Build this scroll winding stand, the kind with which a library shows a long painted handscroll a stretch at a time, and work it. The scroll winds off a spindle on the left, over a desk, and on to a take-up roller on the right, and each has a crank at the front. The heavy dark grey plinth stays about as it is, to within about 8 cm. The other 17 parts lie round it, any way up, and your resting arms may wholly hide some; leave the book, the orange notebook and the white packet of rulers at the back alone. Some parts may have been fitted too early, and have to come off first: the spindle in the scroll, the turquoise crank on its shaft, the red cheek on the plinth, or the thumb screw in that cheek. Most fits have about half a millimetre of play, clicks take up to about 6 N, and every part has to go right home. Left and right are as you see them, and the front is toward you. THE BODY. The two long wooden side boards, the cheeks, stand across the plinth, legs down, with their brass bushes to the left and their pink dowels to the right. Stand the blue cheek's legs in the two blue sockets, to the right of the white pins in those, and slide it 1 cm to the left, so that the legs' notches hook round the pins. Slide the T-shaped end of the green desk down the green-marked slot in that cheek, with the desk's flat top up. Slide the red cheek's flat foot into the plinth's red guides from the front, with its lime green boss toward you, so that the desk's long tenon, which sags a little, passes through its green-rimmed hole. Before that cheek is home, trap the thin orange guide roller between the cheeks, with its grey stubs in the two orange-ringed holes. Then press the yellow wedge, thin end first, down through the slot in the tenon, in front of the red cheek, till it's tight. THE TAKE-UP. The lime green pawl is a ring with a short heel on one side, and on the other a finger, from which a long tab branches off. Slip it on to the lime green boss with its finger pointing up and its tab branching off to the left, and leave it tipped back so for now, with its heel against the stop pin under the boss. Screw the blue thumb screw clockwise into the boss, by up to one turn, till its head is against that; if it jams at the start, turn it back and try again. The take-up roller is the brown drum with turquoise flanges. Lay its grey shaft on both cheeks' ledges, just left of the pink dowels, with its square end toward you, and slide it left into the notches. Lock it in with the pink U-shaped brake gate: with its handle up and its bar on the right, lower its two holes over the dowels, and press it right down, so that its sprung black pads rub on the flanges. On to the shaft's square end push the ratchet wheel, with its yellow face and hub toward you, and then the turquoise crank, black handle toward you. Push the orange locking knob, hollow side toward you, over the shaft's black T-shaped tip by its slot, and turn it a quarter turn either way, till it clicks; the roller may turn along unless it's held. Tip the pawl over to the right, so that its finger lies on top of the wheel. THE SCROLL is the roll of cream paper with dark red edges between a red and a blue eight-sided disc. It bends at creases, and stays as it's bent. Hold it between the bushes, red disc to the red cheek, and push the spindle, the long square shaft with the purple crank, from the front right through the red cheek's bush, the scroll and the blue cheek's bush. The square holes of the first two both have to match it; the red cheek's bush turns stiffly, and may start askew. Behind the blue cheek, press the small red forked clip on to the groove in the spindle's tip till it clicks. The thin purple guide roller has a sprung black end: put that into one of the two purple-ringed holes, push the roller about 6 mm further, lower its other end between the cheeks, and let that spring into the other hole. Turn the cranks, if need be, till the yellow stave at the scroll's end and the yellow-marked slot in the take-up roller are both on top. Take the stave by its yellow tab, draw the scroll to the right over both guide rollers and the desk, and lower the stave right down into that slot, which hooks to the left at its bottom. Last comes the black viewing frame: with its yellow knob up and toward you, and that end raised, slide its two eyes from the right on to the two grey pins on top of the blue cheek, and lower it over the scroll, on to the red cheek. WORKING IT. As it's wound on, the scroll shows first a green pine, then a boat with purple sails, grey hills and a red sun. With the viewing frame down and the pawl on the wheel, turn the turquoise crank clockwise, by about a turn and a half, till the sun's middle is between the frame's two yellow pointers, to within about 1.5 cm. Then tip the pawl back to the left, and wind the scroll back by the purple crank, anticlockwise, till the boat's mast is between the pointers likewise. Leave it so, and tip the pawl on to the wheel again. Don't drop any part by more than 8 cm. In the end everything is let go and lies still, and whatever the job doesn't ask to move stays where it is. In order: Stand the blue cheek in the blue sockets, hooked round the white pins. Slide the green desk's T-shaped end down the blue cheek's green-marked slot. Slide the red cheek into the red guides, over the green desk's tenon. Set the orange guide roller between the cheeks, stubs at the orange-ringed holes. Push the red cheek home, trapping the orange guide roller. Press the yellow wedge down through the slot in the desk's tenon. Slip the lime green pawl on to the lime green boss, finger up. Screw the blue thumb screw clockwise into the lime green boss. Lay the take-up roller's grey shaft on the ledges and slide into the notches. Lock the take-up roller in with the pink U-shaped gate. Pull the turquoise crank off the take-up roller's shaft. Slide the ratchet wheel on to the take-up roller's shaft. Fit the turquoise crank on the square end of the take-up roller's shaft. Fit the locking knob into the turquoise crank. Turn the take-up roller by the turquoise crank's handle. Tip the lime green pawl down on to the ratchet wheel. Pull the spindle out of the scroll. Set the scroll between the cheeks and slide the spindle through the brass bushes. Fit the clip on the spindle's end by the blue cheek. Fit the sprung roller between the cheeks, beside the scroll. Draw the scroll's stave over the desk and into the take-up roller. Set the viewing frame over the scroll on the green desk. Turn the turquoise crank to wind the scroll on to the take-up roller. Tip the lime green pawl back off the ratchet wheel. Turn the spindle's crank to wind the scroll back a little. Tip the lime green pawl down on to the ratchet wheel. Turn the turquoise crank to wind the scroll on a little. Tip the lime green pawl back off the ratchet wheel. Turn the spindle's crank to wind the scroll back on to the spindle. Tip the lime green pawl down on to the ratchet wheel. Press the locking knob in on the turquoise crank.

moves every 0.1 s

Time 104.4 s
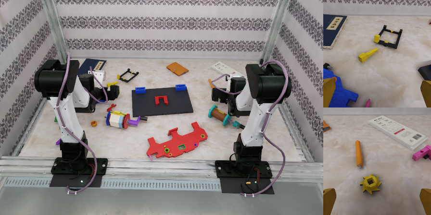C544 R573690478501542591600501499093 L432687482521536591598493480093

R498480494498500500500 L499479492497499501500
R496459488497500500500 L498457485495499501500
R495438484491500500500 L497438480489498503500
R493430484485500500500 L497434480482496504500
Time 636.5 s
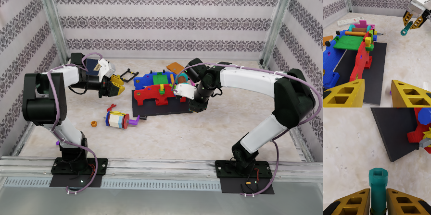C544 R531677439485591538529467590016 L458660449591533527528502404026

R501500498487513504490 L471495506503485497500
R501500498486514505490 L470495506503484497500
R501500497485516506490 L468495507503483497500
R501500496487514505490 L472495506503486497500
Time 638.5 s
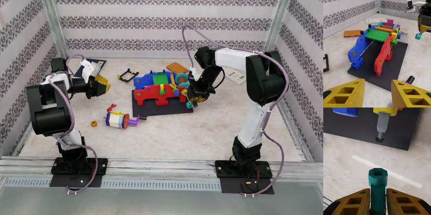C544 R529680449462593502590536523016 L444659452583529548550501413026

R495498500486510506490
R496497500489505504490
R497497499491502502490
R497497501493501501490
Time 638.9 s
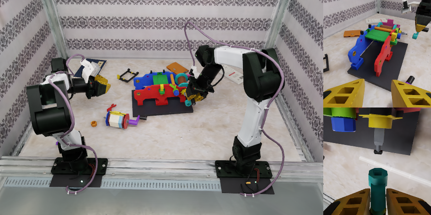C544 R528680452459591500590540516016 L444659452583529548550501413026

R498498501493501501490
R499499500493500500490
R500499500493500500490
R500499499493500500490
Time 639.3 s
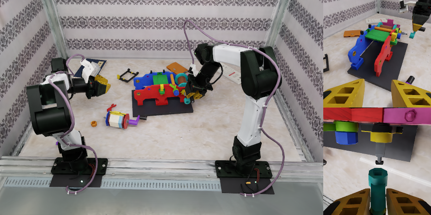C544 R527680455459591501590541515016 L444659452583529548550501413026

R501499496493500500490
R501499493493499500490
R501499491493499500490
R501499491493499500490
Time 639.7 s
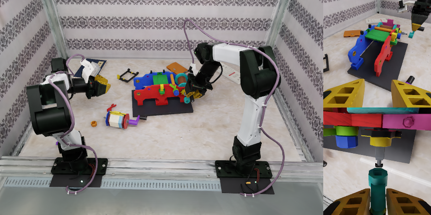C544 R527680455459591501590541515016 L444659452583529548550501413026

R501499492493499500490
R501499492493499500490
R501500492494499500490
R501501492495499500490
